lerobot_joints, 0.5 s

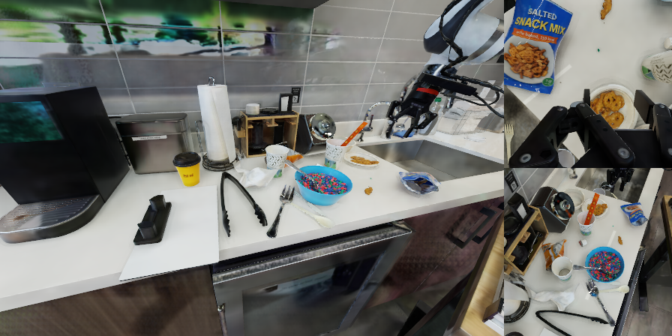R joints 0 -3 -24 -144 27 134 10, 423 -122 171, 7 35 -93, 82 51 25, 57. Camera 186 667 370, 74 -47 -49, -54 -84 0
{"j1.pos": -0.2, "j2.pos": -2.9, "j3.pos": -24.3, "j4.pos": -143.5, "j5.pos": 27.5, "j6.pos": 133.7, "j7.pos": 9.9, "grip.pos": 64}

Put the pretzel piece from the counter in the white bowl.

{"j1.pos": 3.9, "j2.pos": -7.7, "j3.pos": -0.7, "j4.pos": -159.5, "j5.pos": 5.1, "j6.pos": 154.3, "j7.pos": 71.9, "grip.pos": 49}
